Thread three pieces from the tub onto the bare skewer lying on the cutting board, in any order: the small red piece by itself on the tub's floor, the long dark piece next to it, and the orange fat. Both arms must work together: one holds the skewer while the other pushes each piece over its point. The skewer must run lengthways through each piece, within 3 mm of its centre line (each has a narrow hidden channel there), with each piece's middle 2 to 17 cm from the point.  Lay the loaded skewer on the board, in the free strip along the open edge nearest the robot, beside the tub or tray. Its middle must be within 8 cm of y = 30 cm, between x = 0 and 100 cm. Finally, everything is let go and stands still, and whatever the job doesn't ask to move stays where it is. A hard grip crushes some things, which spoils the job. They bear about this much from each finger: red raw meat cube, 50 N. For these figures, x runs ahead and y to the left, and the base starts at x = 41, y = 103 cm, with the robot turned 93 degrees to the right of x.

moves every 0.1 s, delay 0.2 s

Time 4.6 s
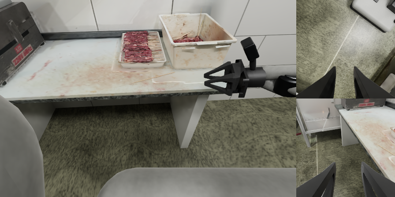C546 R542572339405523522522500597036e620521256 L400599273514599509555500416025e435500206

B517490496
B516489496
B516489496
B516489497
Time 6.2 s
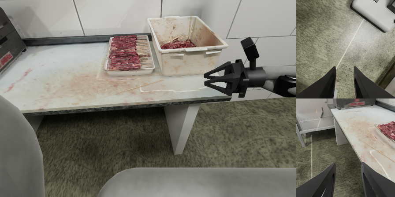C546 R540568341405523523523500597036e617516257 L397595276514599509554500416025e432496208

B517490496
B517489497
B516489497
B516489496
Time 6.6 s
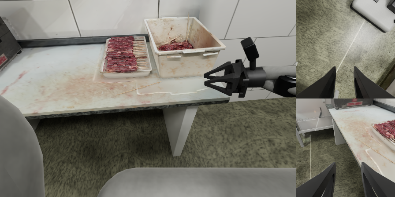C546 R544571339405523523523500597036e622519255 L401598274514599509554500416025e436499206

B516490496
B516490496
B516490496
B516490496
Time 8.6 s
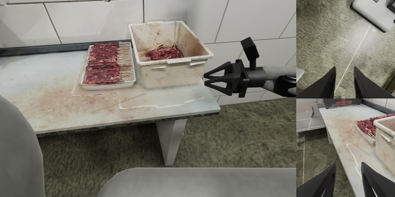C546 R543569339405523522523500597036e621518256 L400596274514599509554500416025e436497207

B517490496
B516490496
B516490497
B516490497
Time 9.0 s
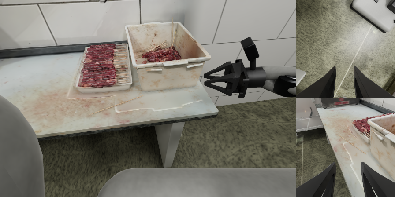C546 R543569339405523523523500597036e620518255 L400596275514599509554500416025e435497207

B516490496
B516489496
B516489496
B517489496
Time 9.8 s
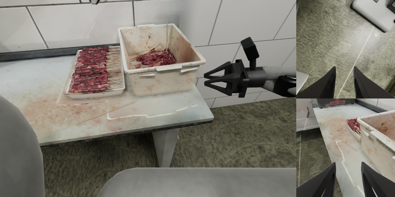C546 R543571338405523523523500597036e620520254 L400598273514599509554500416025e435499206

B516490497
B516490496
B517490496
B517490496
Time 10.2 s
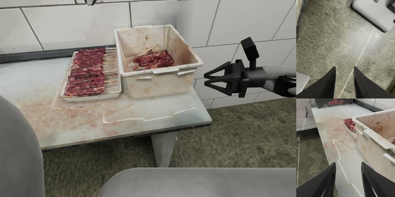C546 R543573340405523521522500598036e622522257 L401600273514599509555500417025e437501206

B517489496
B516489497
B516489496
B516490496
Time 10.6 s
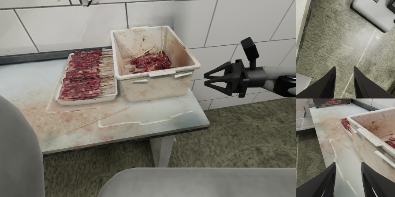C546 R540567341405523522522500598036e619516258 L398594275514599509555500416025e434495208

B516490496
B517490496
B517490497
B517490497
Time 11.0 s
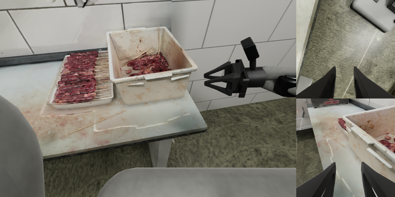C547 R543571336406523523524500597036e620520251 L400598272514599509553500415025e434499204

B516490496
B516490496
B516490496
B516490496
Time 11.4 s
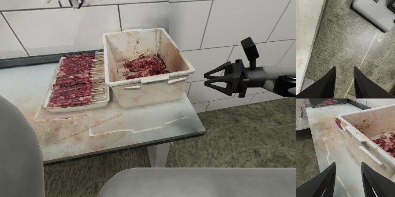C546 R543571340405523522523500597036e621519257 L401597274514599509554500416025e436499207

B517489496
B517489496
B517489496
B517490497
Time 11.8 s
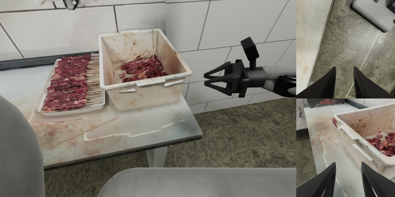C546 R543572337405523523523500597036e620520253 L400599272514599509554500416025e435500205

B516490497
B516490496
B516490496
B516490496
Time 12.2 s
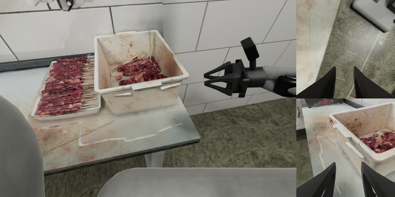C545 R541567337405523522523500597036e619516253 L399594271514599509554500416025e434495204

B517490496
B517490496
B517490496
B516489496
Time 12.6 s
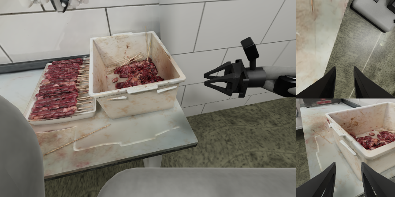C546 R543570340405523522523500597036e621518256 L401597274514599509554500416025e436498207

B516489497
B516489497
B516490496
B517490496
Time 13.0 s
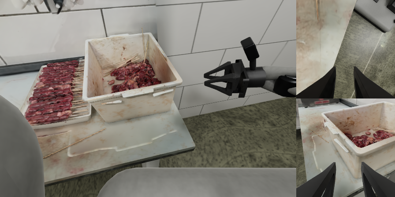C546 R544569339405523523523500597036e622518255 L402596274514599509554500416025e436498206

B517490496
B517490496
B517490496
B516490496
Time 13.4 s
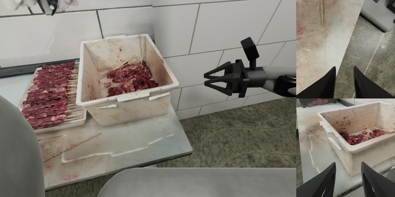C546 R543569338405523522522500598036e621518255 L401596272514599509555500416025e436497204

B516490497
B516490497
B516490496
B517490496
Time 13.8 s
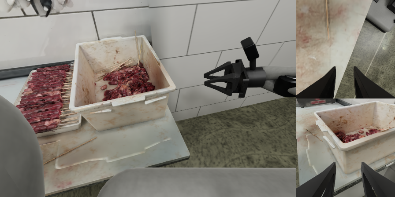C546 R543570338405523523524500597036e620518254 L400597274514599509554500416025e435498206

B517489496
B517489496
B512492498
B508495499
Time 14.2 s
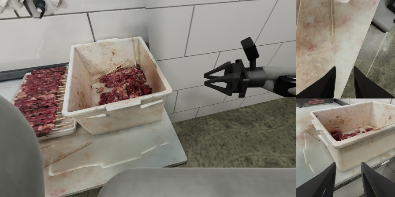C546 R544570338406523524525500597036e620519253 L400597275514599509553500415025e434499207

hold
hold
hold
hold
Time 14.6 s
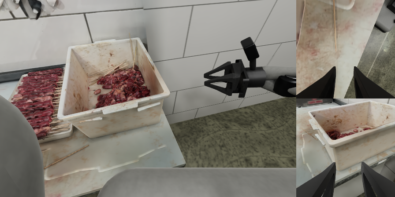C546 R542571337405523523524500597036e619519252 L399598273514599509553500415025e433499206

L503505505
L506511510
L512522518
L518532522
L519531521
L516526518499500498500
L510518511
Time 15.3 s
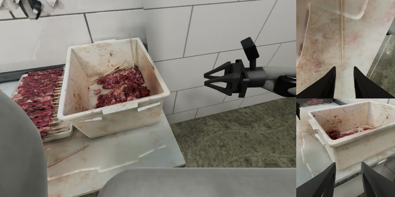C546 R542571337405523523524500597036e619519252 L403605280513599510554501416025e428500211

L507513505
L501507501
L500505498
L500504497
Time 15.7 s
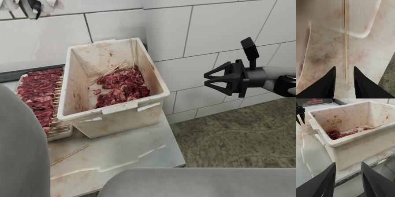C546 R542571337405523523524500597036e619519252 L407611285515598510553500415025e424502218

L500503496
L500503497
L500503497
L500502498
hold
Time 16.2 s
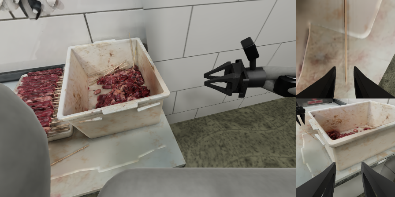C546 R542571337405523523524500597036e619519252 L407611285515598509553500415025e424502218

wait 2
L499505499
L499511499
L500515499
L501515500
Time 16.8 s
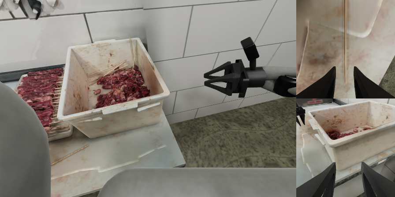C546 R542571337405523523524500597036e619519252 L407613285515598509554500416025e423502219

L502510501
L502508500
L501507501
L501507500
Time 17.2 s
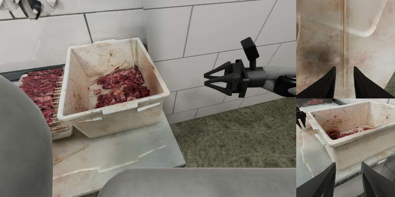C546 R542571337405523523524500597036e619519252 L406618284514599509555499416025e421503223

L502505501
L502505501
L502505501
L502504500
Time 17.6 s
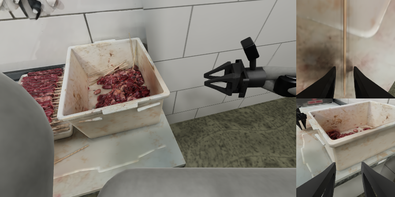C546 R542571337405523523524500597036e619519252 L406621284514599509555499416025e420504225

L502503501
L501503501
L501503501
L501503501
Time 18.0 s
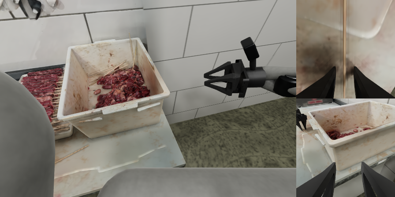C546 R542571337405523523524500597036e619519252 L406622284515599509555499416025e420504226

L501503500
L502503500
L502503500
L502503500
L502503501
L502503501
L502503501
L502503501
L502503500
L502503500
L502503500
L502502500500500500494
L502500500500500500494
L503499499500501500488
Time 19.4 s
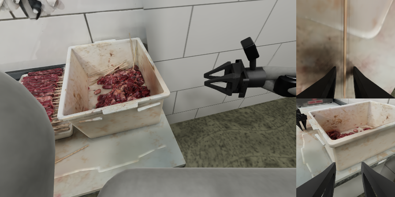C546 R542571337405523523524500597036e619519252 L406622284515598509555499416024e420504226

L501499500500501500489
L500499500500500500491
L500499500500500500495
L500499501501501500495
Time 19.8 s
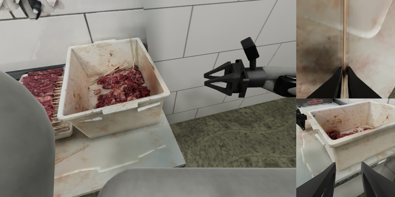C546 R542571337405523523524500597036e619519252 L406622284515598509555499416007e420504226

L500499502
L501499502
L501499502
L501492499501500501504
L501485497
L503467492501501500500
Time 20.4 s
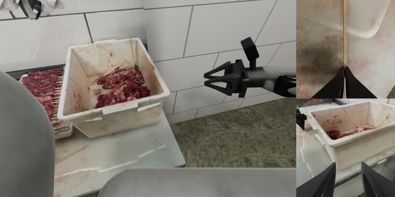C546 R542571337405523523524500597036e619519252 L406622283515598509555499416002e421504225

L501453488500502500500
L501441493501504501500
L503439498501507502500
L507439500501510502500
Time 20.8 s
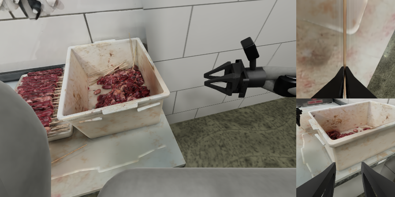C546 R542571337405523523524500597036e619519252 L408609279516598508553498415002e427501214

L508440501501512501500
L508441502501513501500
L509443503501513502500
L516451509501512501500
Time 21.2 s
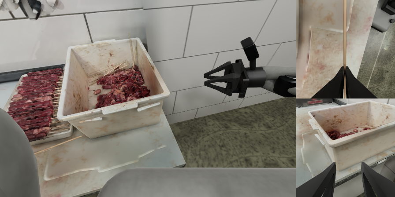C546 R542571337405523523524500597036e619519252 L411586280516599506541499409002e436499201

L520459514501511501500
L526471521500511501500
L530478528500511501500
L538490535499511501500
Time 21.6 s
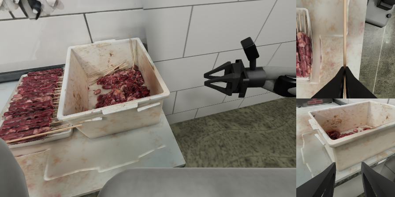C546 R542571337405523523524500597036e619519252 L417568284515599505527500404002e439499198

L540496540500510501500
L543501542500511500500
L543501543500511501500
L544501543500510501500
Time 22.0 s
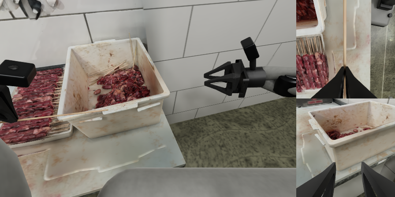C546 R542571337405523523524500597036e619519252 L431564297515599502515500401002e431498207

L545502544500510500500e472508556
L544502543500511500500e476510560
L542500544500511501500
L543499544501510501500
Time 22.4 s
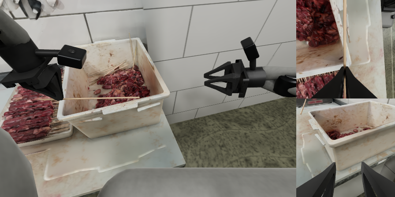C546 R542571337405523523524500597036e619519252 L448565314515599500503500400002e420500227

L543502543500510501500
L543502541499511501500
L543501542500510501500
L545501538500509500500e516510557
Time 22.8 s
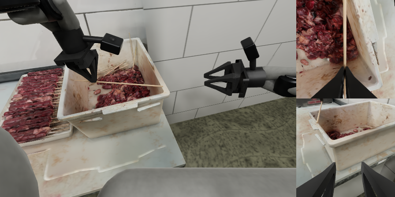C546 R542571337405523523524500597036e619519252 L464566332514599499490501400002e417505252

L547500534500509500500e522507552
L549498524500508501500
L553498515500507501500
L551498503500504500500
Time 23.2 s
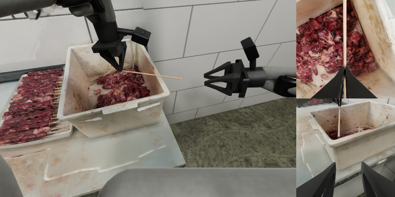C546 R542571337405523523524500597036e619519252 L480568346513599497480500402002e422510273

L548498495
L540497492e520493516
L534499492e519492512
L523497495
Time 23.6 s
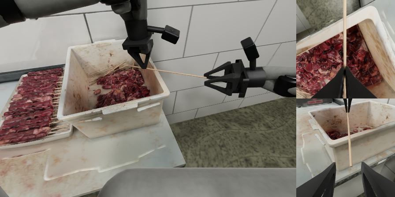C546 R542571337405523523524500597036e619519252 L499568347513599496477499403002e430512285

L513496500
L505499500
L502499500
hold
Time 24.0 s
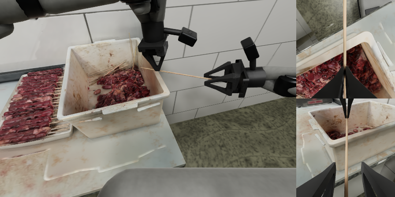C546 R542571337405523523524500597036e619519252 L507568345513599496476499403002e435510289

hold
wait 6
R500500500500500500465
R500500500500500500465
R500500500500500500479
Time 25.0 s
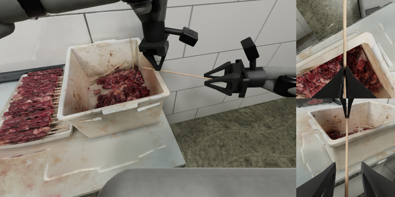C546 R542571337405523523524500597028e619519252 L508567345513599496476500403002e435510289

hold
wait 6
L500500500500500500531
L500500500500500500531
L500500500500500500522
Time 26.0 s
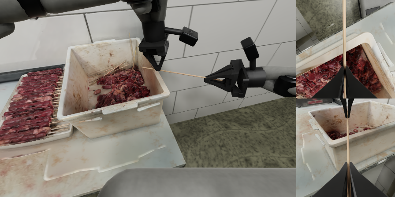C546 R542571337405523523524500597003e619519252 L508567345513599497476500403007e435510289

L500500500500500500505
hold
hold
hold
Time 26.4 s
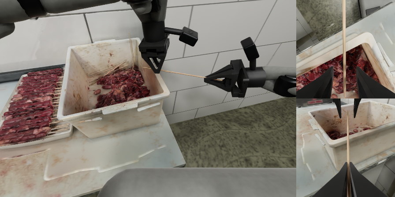C546 R542571337405523523524500597003e619519252 L508567345513599497476500403032e435510288

L495495501
L489489502
L476481509
L462477516501498501500
L452483527502496501500e491490484
L449494532501496502500e494494490
L448501534500495502500
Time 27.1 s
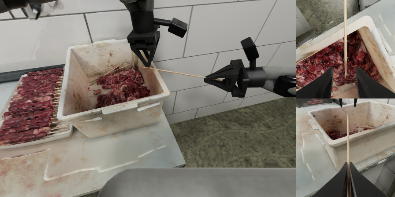C546 R542571337405523523524500597003e619519252 L498562349512599497476500403032e433508285

L449504532500496502500
L450505531500496501500
L450504532500496501500
L454510529500496502500e505504508
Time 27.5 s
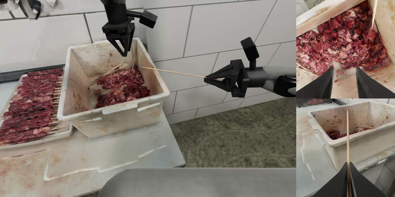C546 R542571337405523523524500597003e619519252 L479562362510599498480500402032e431508284

L460518526499496502500e507505510
L471526521500496502500
L475530519501496502500
L479539515500496502500
